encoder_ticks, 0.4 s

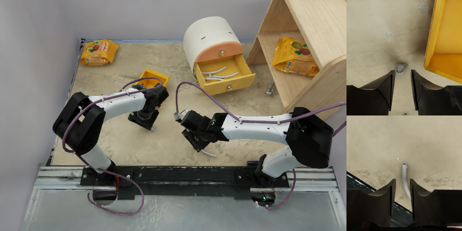R joints 64 86 46 -29 7 18, 133 -57 36, 25 26 -93, 70 -72 -1, 26. L joints -38 94 55 -52 -18 -105, 226 150 36, 18 25 -95, 91 -41 6, 33. Camera -168 31 879, 46 1 -89, 1 -100 -1
2773,3026,2570,1714,2127,2257,26,1613,3113,2678,1452,1841,850,33

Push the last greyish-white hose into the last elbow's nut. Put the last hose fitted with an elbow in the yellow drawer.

2773,3072,2572,1738,2138,2253,27,1610,3149,2674,1469,1828,846,33
